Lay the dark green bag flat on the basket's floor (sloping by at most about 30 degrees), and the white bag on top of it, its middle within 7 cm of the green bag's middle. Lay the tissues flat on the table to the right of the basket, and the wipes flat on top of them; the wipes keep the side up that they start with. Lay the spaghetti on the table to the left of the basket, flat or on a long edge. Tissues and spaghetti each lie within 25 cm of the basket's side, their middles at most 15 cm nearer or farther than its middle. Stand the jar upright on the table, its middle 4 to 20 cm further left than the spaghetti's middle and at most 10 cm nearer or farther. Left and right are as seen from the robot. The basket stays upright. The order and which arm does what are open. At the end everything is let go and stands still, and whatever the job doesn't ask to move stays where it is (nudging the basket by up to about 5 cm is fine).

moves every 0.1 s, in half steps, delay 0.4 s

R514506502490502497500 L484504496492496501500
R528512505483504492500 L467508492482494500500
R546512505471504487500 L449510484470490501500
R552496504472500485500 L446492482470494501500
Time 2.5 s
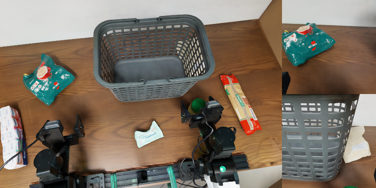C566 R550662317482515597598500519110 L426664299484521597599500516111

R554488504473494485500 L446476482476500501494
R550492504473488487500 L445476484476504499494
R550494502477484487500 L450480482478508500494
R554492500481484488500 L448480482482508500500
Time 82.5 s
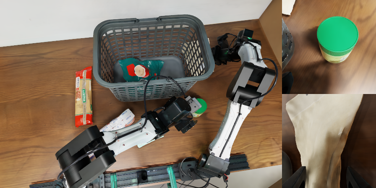C566 R580696388442572538579561504046 L547684310564566539552500415103

R469454509511494513490
R469454509511494513490
R469456509511494513490
R475458507511494511490
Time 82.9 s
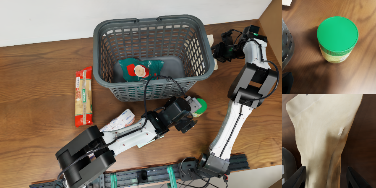C566 R582692389443572539580560505046 L547684310564566539552500415103

R481460506509496509490
R485464506507496507490
R489470505508498503490
R493478505506498501490
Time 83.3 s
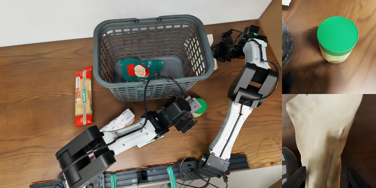C566 R581691389441571539578562506046 L547684310564566539552500415103

R496486502
R498492498
R500496498
hold
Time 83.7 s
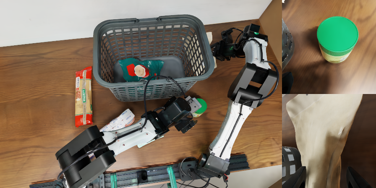C566 R580687390438567540576565509046 L547684310564566539552500415103

hold
hold
R502504498
R502504498
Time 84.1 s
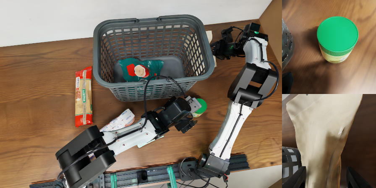C566 R579686391438567541576564510046 L547684310564566539552500415103

hold
R502504500
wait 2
R516476498504504502490 L515508508
R531450493506510505490 L529516513
R527450495506508505490 L525516511
R537432494509512509490 L523518511498500498500
R541426492509514511490 L527516513
R545416491510516515490 L534518518
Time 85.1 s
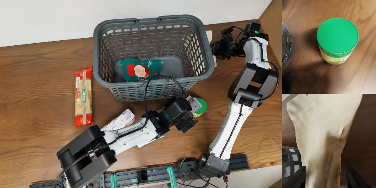C566 R579685390438567541576565510046 L549684311564566539552500415103

R537430494509512513490 L527516513
R535422496511512513490 L525514513
R535420494511512513490 L528514515
R539410492512516515490 L532518518
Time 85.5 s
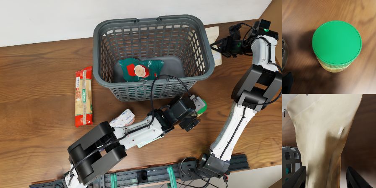C566 R584677389439564546575565509046 L553688313564566539552500415103

R533422494513514513490 L523516513
R533418492512514515490 L521516510
R531416491510512515490 L523514513
R536412488510514517490 L527516515
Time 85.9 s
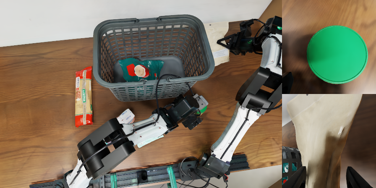C566 R589666387439560552573568507046 L557691315564566539552500414103

R531428491511512513490 L517514510
R530428487510512515490 L515512508
R526420487510514517490 L515506508
R528406483510514517490 L517506510
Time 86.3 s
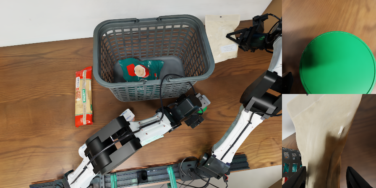C566 R594655386440554559570571506046 L560695317564566539552500414103

R524418487508512515490 L513506508
R514416483508510515490 L508504505
R504416480506510517490 L504502502
R500408478506510517490 L504500502
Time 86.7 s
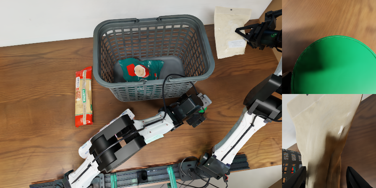C566 R599645384442549565567574505046 L563697319564566539552500414103

R502424482506510515490 L504498502
R486426480505506513490 L504498502
R468434480500504514490
R472456485496502514490
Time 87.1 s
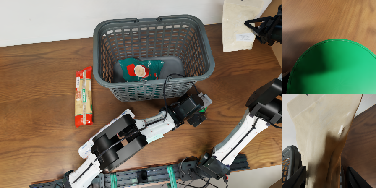C566 R600633382443544570564577504046 L563698319564566539552500414103

R459464489495500511490
R441470491493498509490
R420474493491494505490 L500500500500500500460
R415480489490494503490 L500500500502502500460
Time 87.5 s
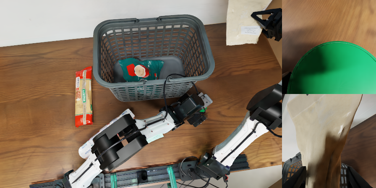C566 R598620378445539573562578505046 L564698320565566539552500415103

R420492491488496503490 L500500500502502500460
R428510494486498502490 L500500500500502500460
R430520498484498500490 L498500500500502500460
R432522500484498498490 L498500500502500500460
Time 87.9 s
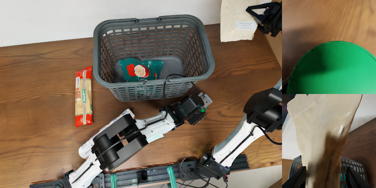C566 R587612376441539571561579507046 L564698319565566539552499415074

R430520500484496496490 L498482500
R430522498486496496490 L498464500
R430524498487498494490 L498450500
R430526498487498494490 L500426500
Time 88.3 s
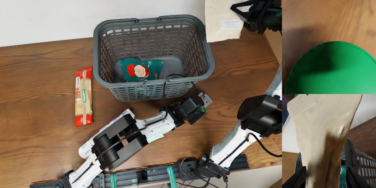C566 R572609374438541567562578509046 L564698320565565539552499415067

R430526498487498494490 L500404500
R432528500487498494490 L506384503505502492490
R432534500487500492490 L511386507507502489490
R432538500487500492490 L517392510512502485490
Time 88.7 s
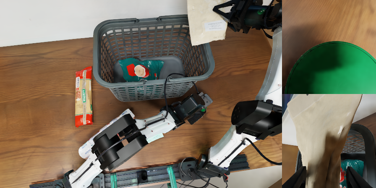C566 R557608371435545561564576511046 L564698319563567538552499415067

R432538500487500492490 L513406509510500485490
R434542501487500491490 L509422507509500487490
R434548501487502491490 L507424507507500489490
R436552501485502490490 L508426505507502489490
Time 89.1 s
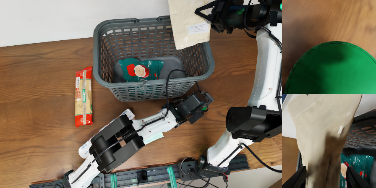C566 R543609369433549556566574513046 L562694319561571536552499415067

R439558501485502488490 L508430505507502489490
R441564504485502488490 L508446505507500491490
R443568504485504488490 L504474504505500494490
R449578504483506486490
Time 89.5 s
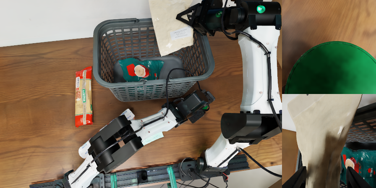C566 R529612366432554550568572515045 L563691319562570537552499415067

R455586505483506486490 L498512500
R459588506484506484490 L498512500
R469596507484508484490 L498512500
R473602509484508484490 L498512500
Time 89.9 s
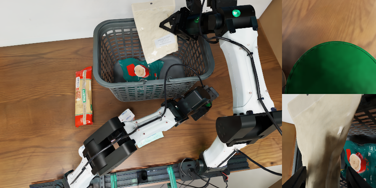C566 R516619364433559544571569516045 L564682320565565539552499415067

R481610508482508484490 L498514500
R485612510482508484490 L496514500
R487618513482508484490 L496514500
R486624515480508484490 L496514498
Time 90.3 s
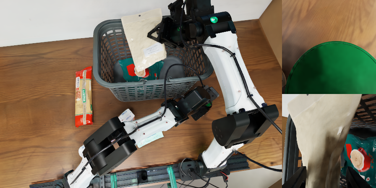C566 R507629362435565539575565514045 L564682320566564539552499415067

R492630515481510486490 L496514498
R498632518483510488490 L496514498
R506612515483510490490 L496514498
R509604511485508492490 L496514498
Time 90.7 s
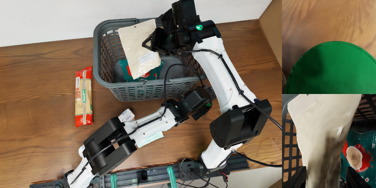C566 R503639361439570536578561512045 L565681320566564539552499415067

R507596511487508492490 L496514498
R509592507487508492490 L496514498
R509586507487508492490 L498512498
R507580509489508493490 L498508498
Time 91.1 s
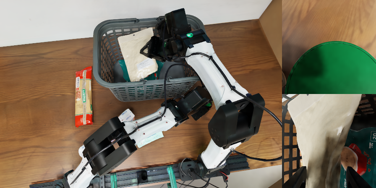C566 R502650361441573535580560510045 L565681320566564539552499415067

R507578509489508495490 L500506500
R507576507487508494490 L500506500
R508576505487506492490 L500506500
R509576505487506492490 L500506500
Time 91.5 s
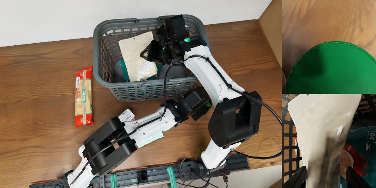C566 R502656362441573535580560510045 L564682320565565539552499415067

R507578507487506492490 L500506500
R507576507487506492490
R507570507487508494490
R509568505487508494490
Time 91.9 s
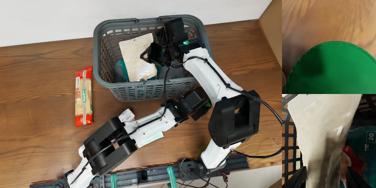C566 R502659362441573535580560510045 L564682320565565539552499415067

R509566505487506492490
R509564505487506492490
R509562505487506492490
R509560505487506492490
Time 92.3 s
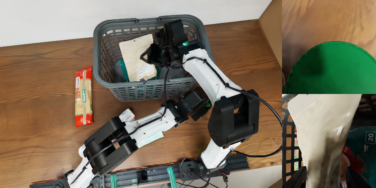C566 R502660362441572536580560510045 L564683320565565539552499415067

R510546503491506495490
R506518505496506498490
R504496504
R502490504
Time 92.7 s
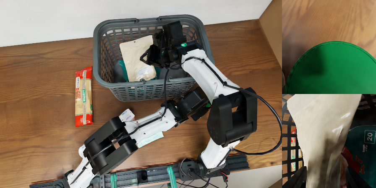C566 R502664362442574533580559508045 L564683320565565539552499415067

R502490504
R500490502
R500490504
R500492502
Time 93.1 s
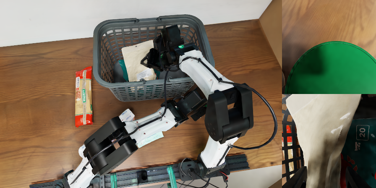C566 R502669362444576531581558504044 L564683320565565539552499415067

R500490502
R500490502
R500492502
R500492502
R500496502504500500514 L476498483500494502490
R500498502504500500512 L449496466500488502490
R500500502502500500510 L448490464498488502490
R501508492498498500522 L449450470503484494490
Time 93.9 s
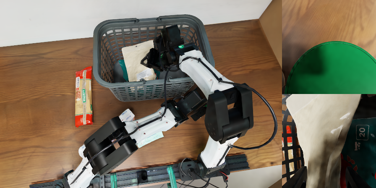C566 R502669362444577531581558504044 L564683320565565539552499415067

R501510490496498500522 L446422476508480487490
R499514490496498500510 L432420474508478487490
R515508488 L426428478505476489490
R530502485 L422438481503474492490
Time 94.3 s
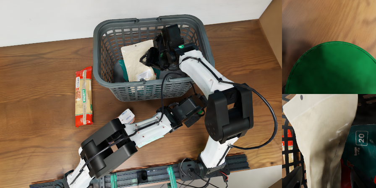C566 R503669363444576534581558505061 L556692314559571538554500416067

R538498480 L421442485503474492490
R542482481 L419442489503474492490
R536468480498494502500 L413444490503476492490
R528458483498492504500 L412448494503476492490
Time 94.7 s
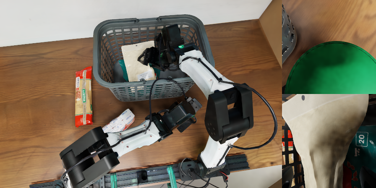C566 R503669364445576535582558504077 L545685309557569545561501421067

R522434484502490504500 L416450497503476492490
R519408488508488505500 L417454503503474494490
R511412489511486505500 L433462509503478494490
R500410478516478504500 L435464509505478494490
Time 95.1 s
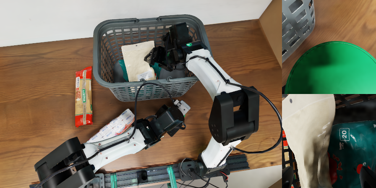C566 R510667362447578534583556500077 L533680306553568550568501426067

R492416463514470500500 L429466506503478494490
R490424461514468498500 L431468504502480496490
R479424455519462496500 L425464508503478494490
R468428446521456494500 L417466507503476494490
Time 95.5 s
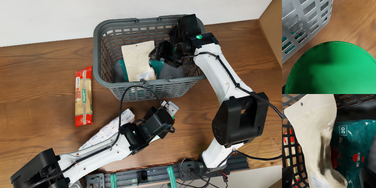C566 R515657361447578533583556501077 L523676304550568554573501432067

R459434437523450492500 L405468506502474496490
R451436432525444491500 L403466505505474494490
R452442428525444489500 L403470505505474494490
R451446430527444489500 L403474505502472496490
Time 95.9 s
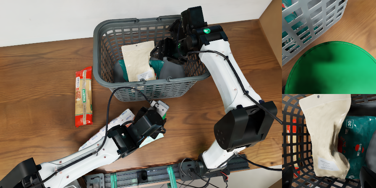C566 R515647355447579530584552513077 L513674304546568558578501437067

R453452430525444489505 L403480505502472496490
R455456431526446487505 L403482505502472496490
R457462433526446487500 L403486507502472496490
R459464431526448487500 L405488508504472496490
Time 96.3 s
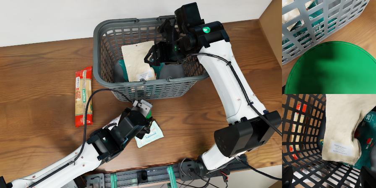C566 R508638345445580524581545538077 L499670304540567563584501446067

R461468431525448489500 L405492508502472498490
R463470432525448489500 L405496508502472498490
R464474430526446487500 L408496512502472498490
R464478430524446487500 L410500512502474500490
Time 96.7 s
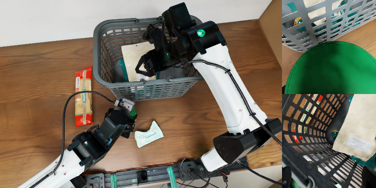C566 R501632334445582518571534562081 L484668305532567568590500457067

R464484430524446487500 L414502515500476500490
R465488432522448486500 L416504515500478500490
R467496432520448486500 L418506517498480500490
R467502434520448486500 L422506517500480500490
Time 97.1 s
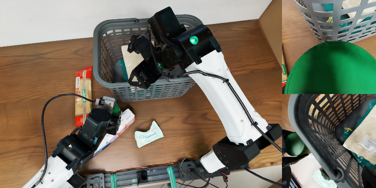C566 R494628323447584513554522581081 L469668307520566573596500474067

R467514438516448486505 L423504520500482498490
R466520440516448484505 L425508520500482498490
R464530448514448481500 L425512520498482500490
R461542451512446479500 L429512520498482500490
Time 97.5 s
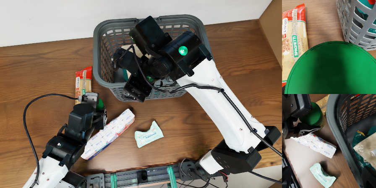C566 R488627312450586508532510594081 L454669311507566575599501490067

R460560461509448477500 L427512522498482500490
R459570467507448475500 L427510524500482498490
R461576472507448475500 L425508524502484498490
R461578473507446475500 L427504524502484498490
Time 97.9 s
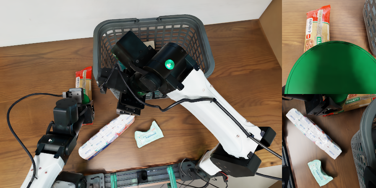C566 R482628302454589504507500600086 L440670316496566575600501504067

R462582478507446475500 L427506524502486498490
R462586482505446474500 L426504528502486498490
R466590484505448474500 L426500532504486498490
R467590486503448474500 L428496534506486501490
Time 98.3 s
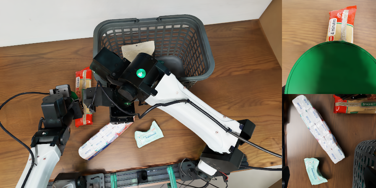C566 R476637297464593498482495598086 L426673319486567573598501517067

R471592487503452476505 L427496538510486501490
R475596489500456478505 L426504536510486501490
R479596488500460480500 L428512532506488501490
R489598487498470482500 L445522528506492501490
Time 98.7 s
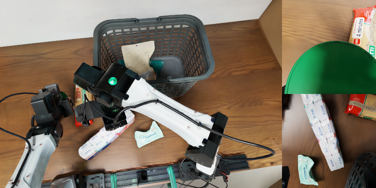C566 R470649295477597494459496591086 L413679322479569569596501528067

R500600486494478483500 L459524526508494501490
R510594485492484483500 L472524519506498499490
R512584485492488483500 L481530510502498498490
R512566485492490485500 L488522503
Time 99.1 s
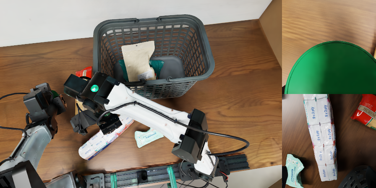C566 R464660295485599494442496581090 L402685325472568568593501537067

R512560483491492487500 L496520500
R514558483491494489500 L499522494
R516558482491494487500 L501524494
R516552482491494489500 L503526492
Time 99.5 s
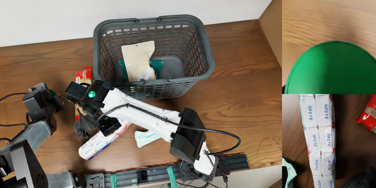C566 R463670295487599494438497578090 L397690329470566569592501540067

R514542483493494489500 L503516494
R514536481491494489500 L501514494
R514530481493494489500 L501514494
R514530483493494491500 L501520494
